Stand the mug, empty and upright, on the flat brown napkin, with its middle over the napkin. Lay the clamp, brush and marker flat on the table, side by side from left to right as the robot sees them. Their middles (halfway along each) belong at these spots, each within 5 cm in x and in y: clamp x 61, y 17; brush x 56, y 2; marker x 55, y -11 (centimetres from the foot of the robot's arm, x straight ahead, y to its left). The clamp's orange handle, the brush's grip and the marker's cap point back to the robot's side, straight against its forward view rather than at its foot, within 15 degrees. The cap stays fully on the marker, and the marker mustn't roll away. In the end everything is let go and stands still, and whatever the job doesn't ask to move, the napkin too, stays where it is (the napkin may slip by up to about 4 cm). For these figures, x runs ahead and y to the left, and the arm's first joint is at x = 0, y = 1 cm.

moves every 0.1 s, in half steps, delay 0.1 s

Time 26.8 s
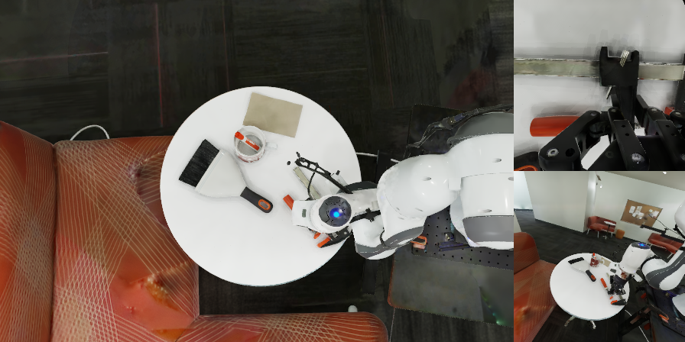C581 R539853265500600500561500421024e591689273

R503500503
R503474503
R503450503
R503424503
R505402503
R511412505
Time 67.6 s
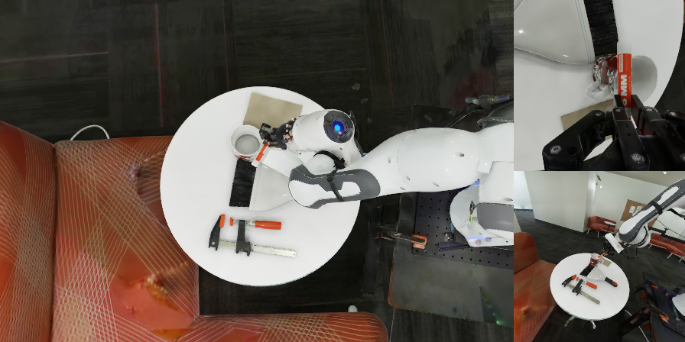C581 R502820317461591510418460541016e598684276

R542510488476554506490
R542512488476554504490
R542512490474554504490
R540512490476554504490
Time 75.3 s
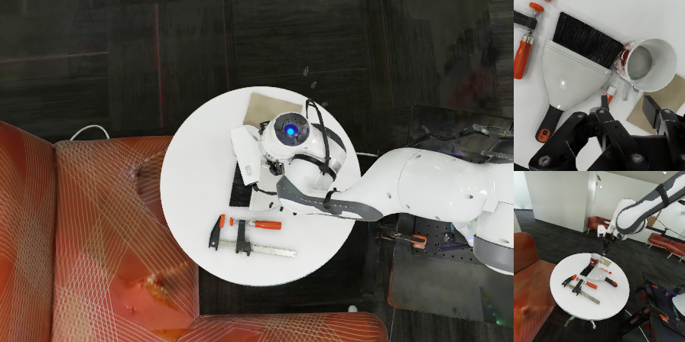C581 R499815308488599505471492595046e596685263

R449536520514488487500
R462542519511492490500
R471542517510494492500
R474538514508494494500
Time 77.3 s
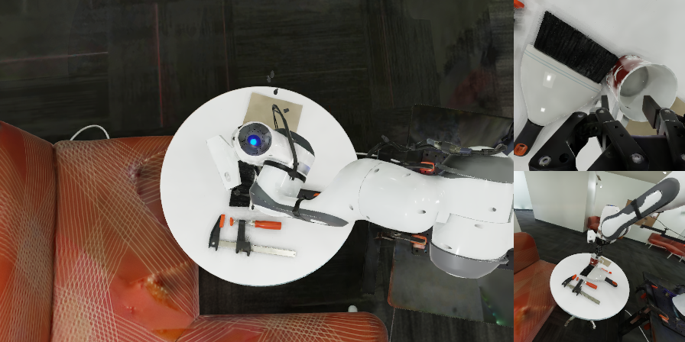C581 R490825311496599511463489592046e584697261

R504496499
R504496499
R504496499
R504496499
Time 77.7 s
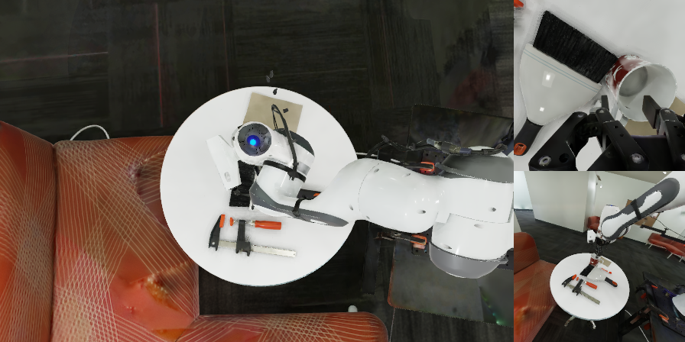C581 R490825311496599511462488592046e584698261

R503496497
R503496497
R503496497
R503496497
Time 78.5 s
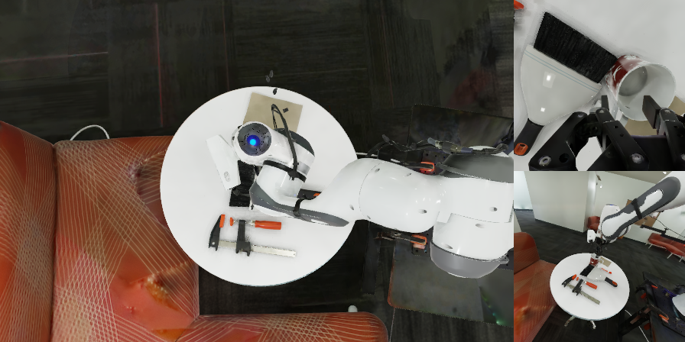C581 R490825311496599511463488592046e584697261

hold
hold
hold
hold
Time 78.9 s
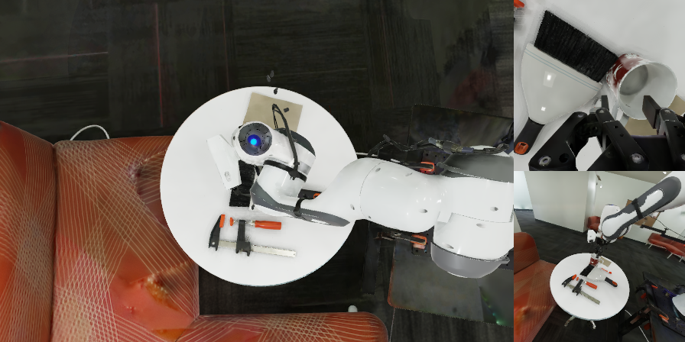C581 R491825311496599511463489592046e584697261

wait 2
R501518502
R505536505
R504550507
R497560514
R487560517
R483558518502498507500
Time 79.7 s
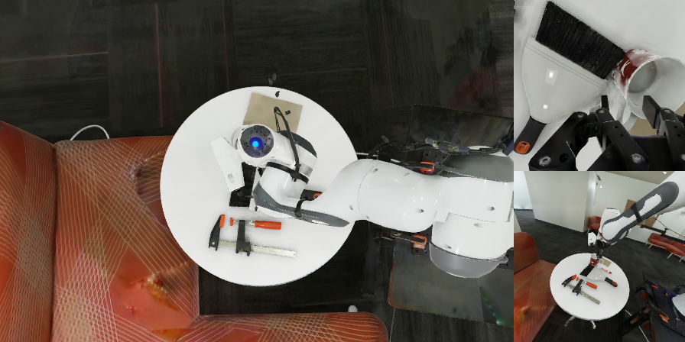C581 R494829310499599510463490592046e583698261

R479554517500498506500
R478550515500498506500
R478538515500498506500
R474528514500498506500
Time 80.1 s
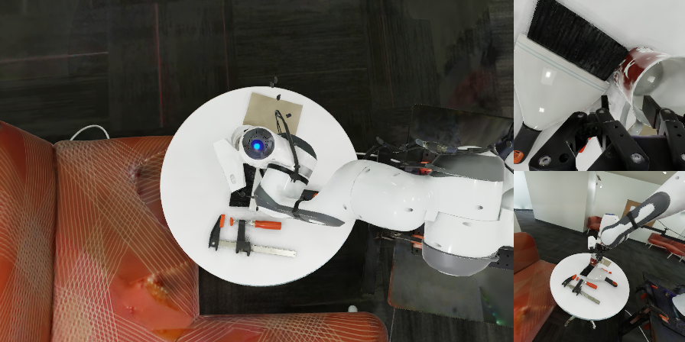C581 R494835311499599511464489592046e581701262

R474520512500498506460
R474516512499498506460
R474516512499498506460
R476516512499498506467
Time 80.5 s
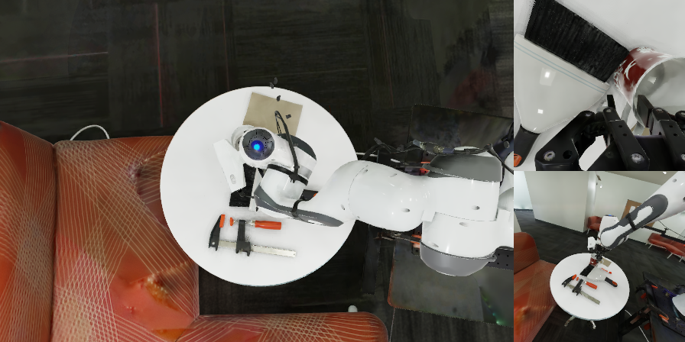C581 R494836311498599511464489592029e580702262

R481516510501498504476
R488514505501498502486
R496512501500498500493
R502512500500498500494
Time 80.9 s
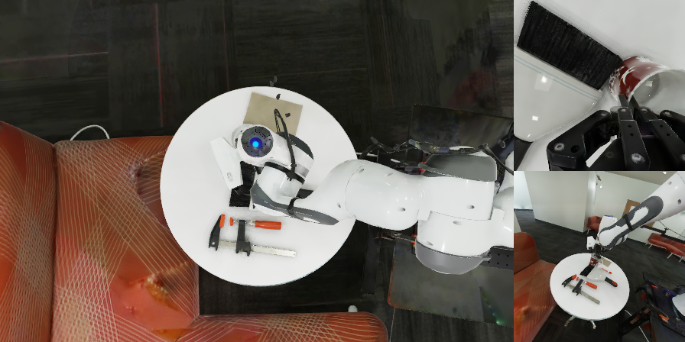C581 R491837312495599511463488592006e579703262

R504510501500500500494
R504510501
R504510501
R504510501
R504510501
R504486501
R504460501
R504436501
R504412499
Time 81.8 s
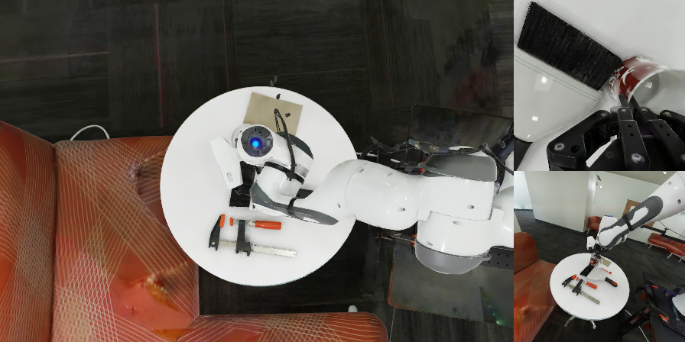C581 R490837312495599511463488592006e579703262

R506416500
R513430497
R517450496
R523466498501498494494
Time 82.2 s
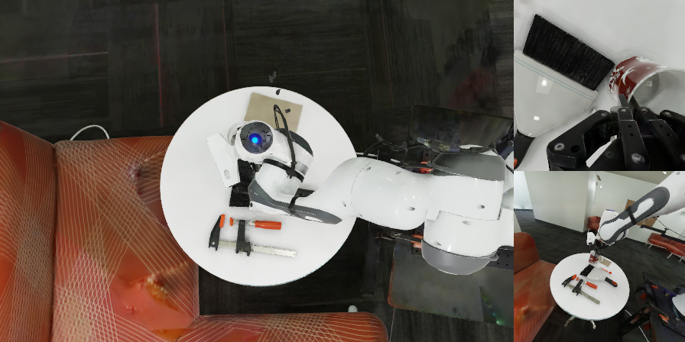C581 R488830313493599510464488592006e581700262

R523472500502498492494
R523472500502500492494
R519472499
R513478497
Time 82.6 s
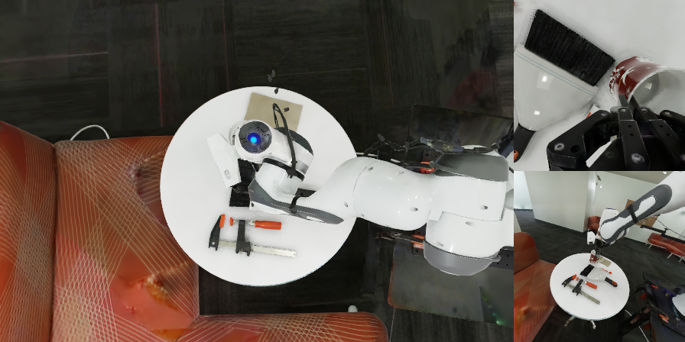C581 R490828313495599511462488592006e582699262

R509486496
R507496498
hold
R500504502
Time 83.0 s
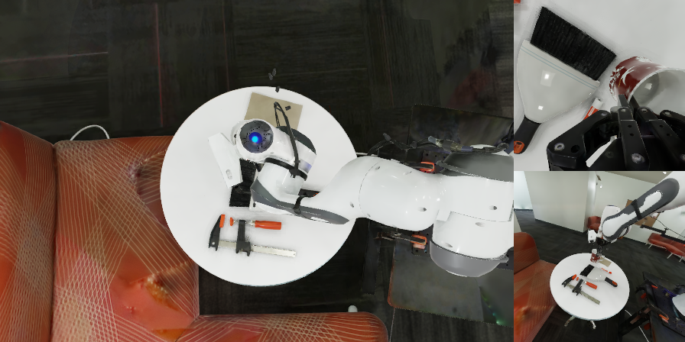C581 R491825312496599511463489592006e584697261

R496504501
R494502500
R494502500
R493502502
R495502503
R495502503
R495502503
R495502503
R495502503
R495502503
R495502503
R495502503
R497504503
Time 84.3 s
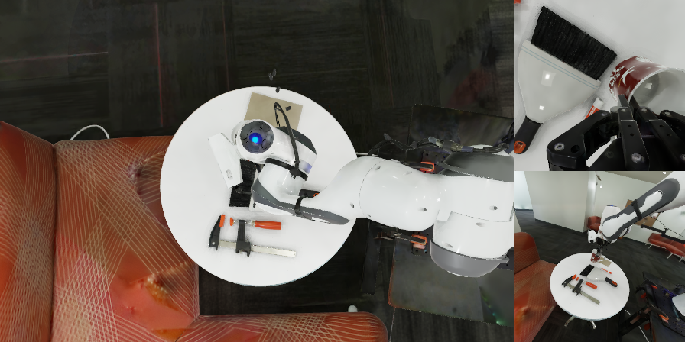C581 R491825312496599511463489592006e584697261

R497502503
hold
hold
hold
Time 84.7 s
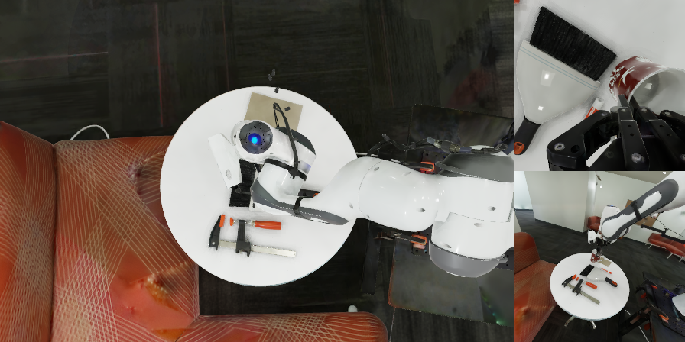C581 R491826312496599511463488592006e584698261

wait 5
R518498519
R533496541
R552492563
R564488574
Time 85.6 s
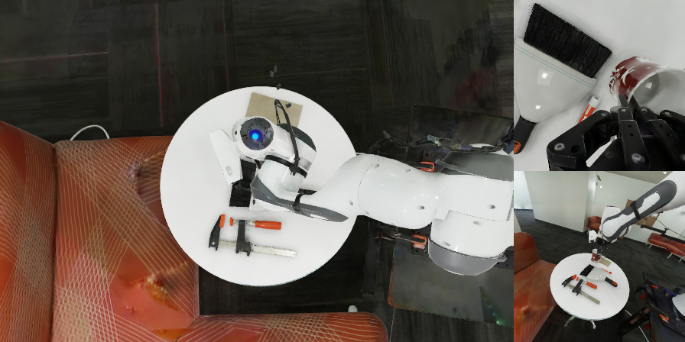C581 R492826316497599512464488593006e584697262

R568486567
R569484561497494503494
R571482555495494503494
R568484550495494503494
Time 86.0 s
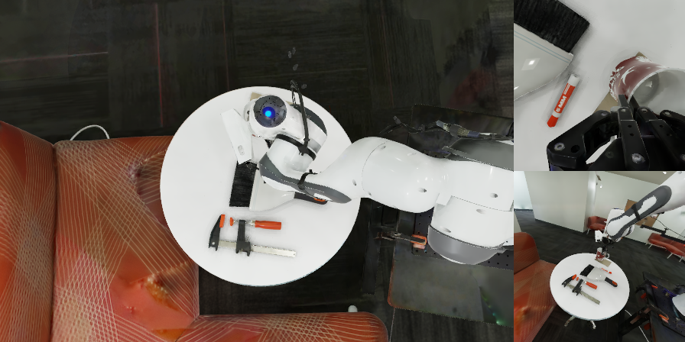C581 R500826329498599513465487593006e585696267

R557506535495494503495
R542526521497494503495
R531540506497494503495
R518540494495494505494
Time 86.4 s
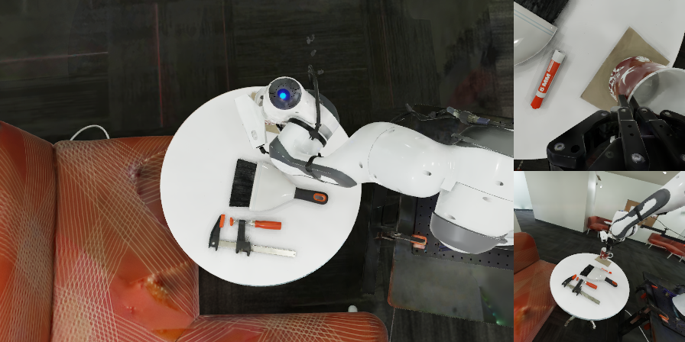C581 R508827337498599513465487593006e586694271

R509540490495494505494
R504536491497496505494
R502532492497496503494
R500526492
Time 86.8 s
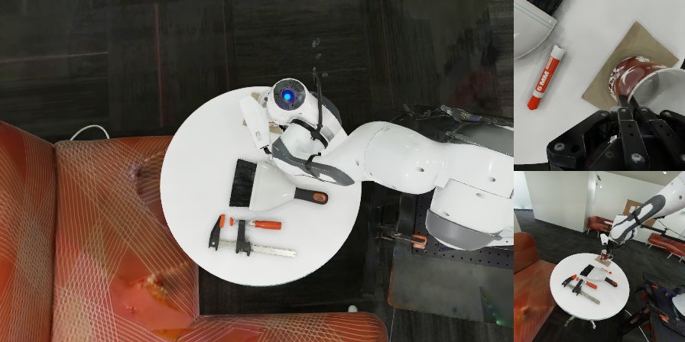C581 R510832338498599512464488593006e585696272

R500524492497496503494
R498522493497496505495
R496522493497496505495
R497522495497496505494
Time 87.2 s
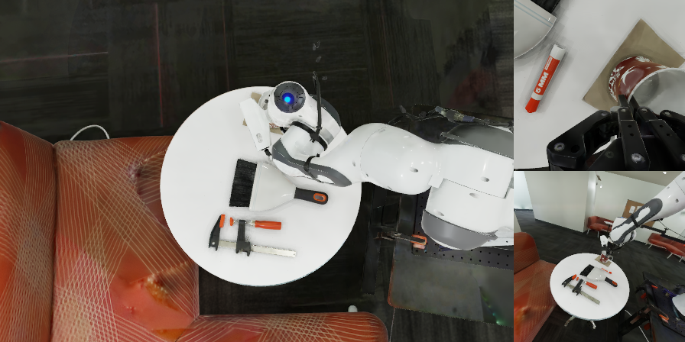C581 R510835337498599512464488592006e583697272

R497518495
R495512495
R496510493497496503539
R496510493497496503539
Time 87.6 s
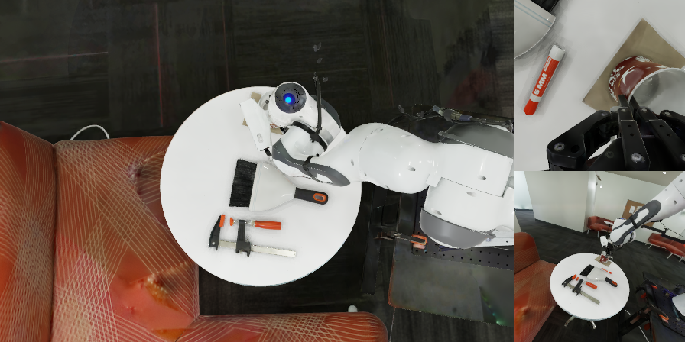C581 R510836337497599512464488592007e583698273

R498510493497496503536
R500512492498498501527
R502512492498498501518
R503510495498498500509
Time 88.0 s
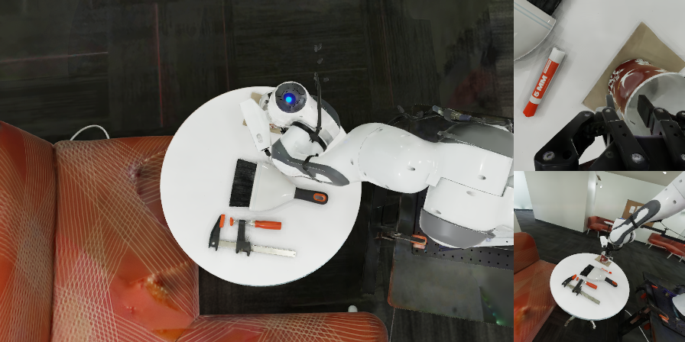C581 R510837337496599512463488592039e583698273

R503506497
hold
hold
hold
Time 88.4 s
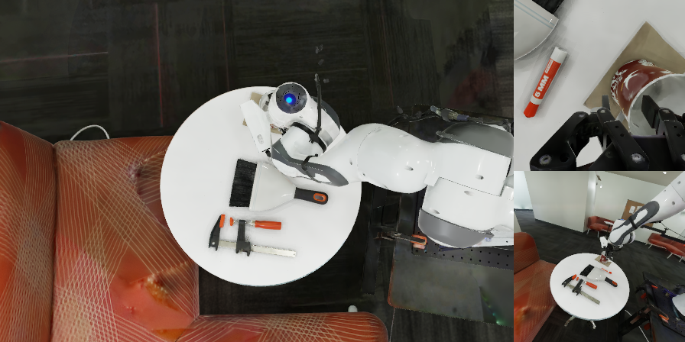C581 R510838337496599511463488592044e583698273

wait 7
R501468496
R504438493
R504396491
R512364486
R520360485
R527368482497504495500
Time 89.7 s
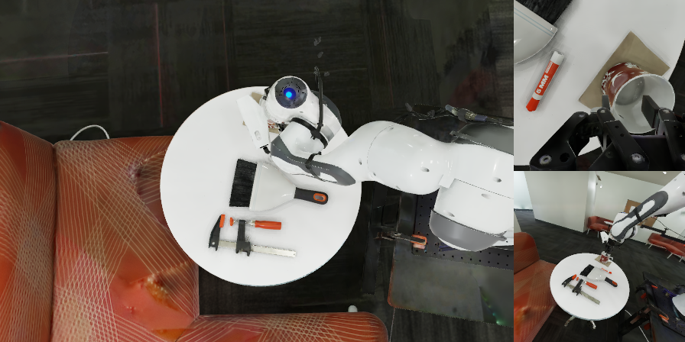C581 R507825337494599512461486591044e587693271

R531414483497504495500
R533454486498506493500
R532486489500506494500
R529500493502506492500
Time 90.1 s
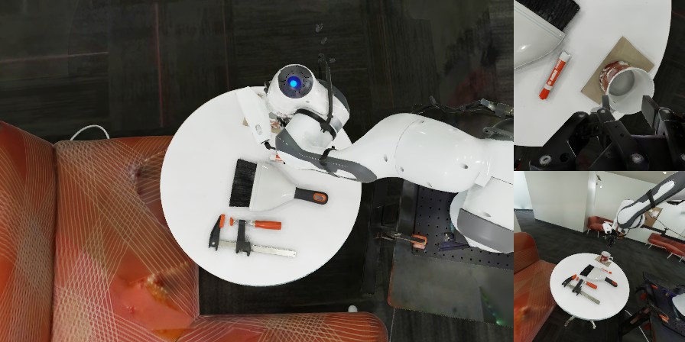C581 R507811336492599510461488591044e595686271

R524502494502504492500
R520498495502504492500
R516496496501504494500
R511494499
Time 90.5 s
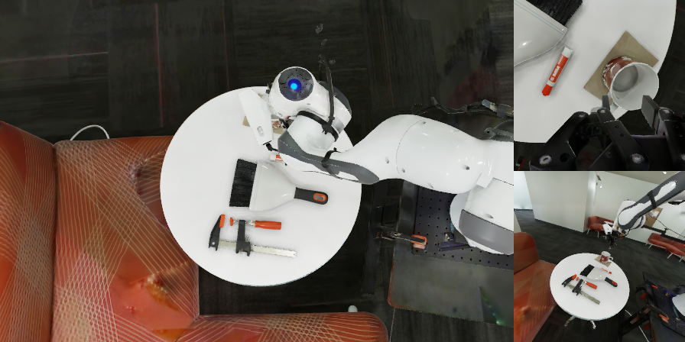C581 R509812336495599511462488592044e596686270

R506494500
R504496499
hold
hold
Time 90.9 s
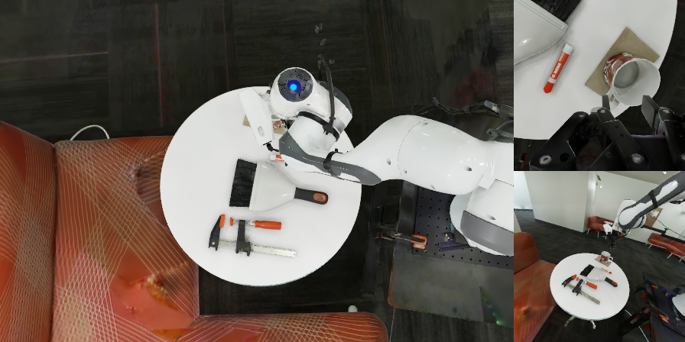C581 R510811335496599511463488592044e596685270

hold
hold
hold
hold
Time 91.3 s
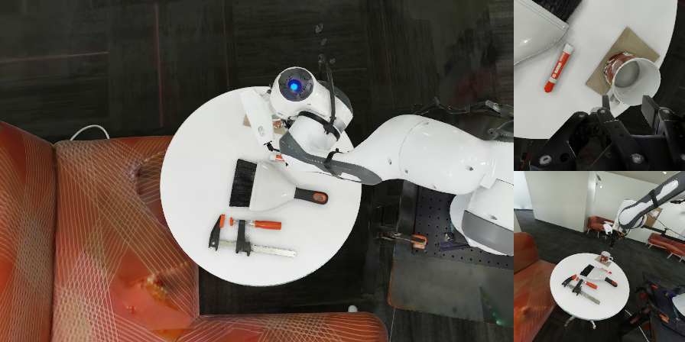C581 R511811335496599511463488592044e596685270

hold
hold
hold
hold
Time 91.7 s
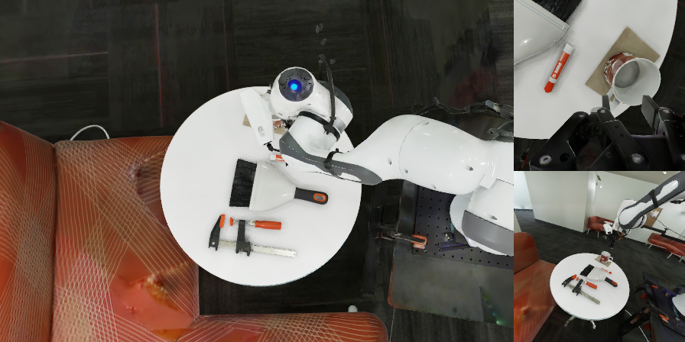C581 R511811335496599511463488592044e596685270

hold
hold
hold
hold
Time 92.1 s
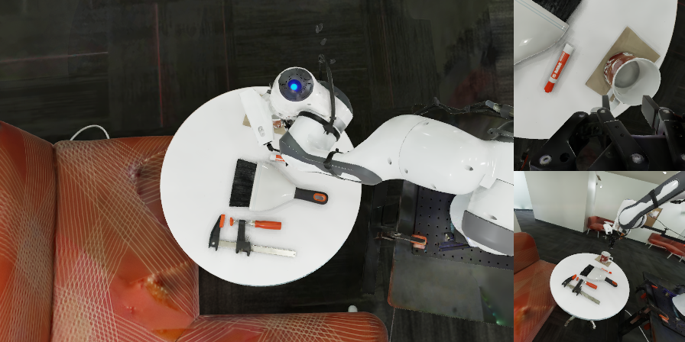C581 R511811335496599511463488592044e596685270

done
